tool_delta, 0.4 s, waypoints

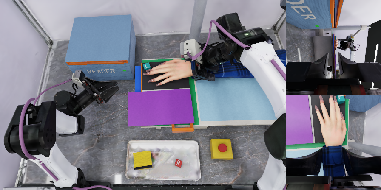R 127 655 418, -66 73 17, 1 -21 98, 65. L -178 697 386, 74 0 67, 0 -100 -1, 31. Camera 835, -9 89 44, 100 10 0

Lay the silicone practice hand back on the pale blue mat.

R521504471501500500485 L500500500500500500501
